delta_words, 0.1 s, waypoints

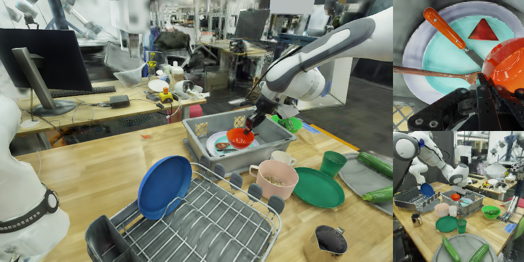R 220 428 674, -36 93 4, -68 -24 -70, 3. Camera 546, 1 54 84, 100 -2 0

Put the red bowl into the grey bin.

R left 5 down 37 away 9 tipaway 2 ccw 1 close 3
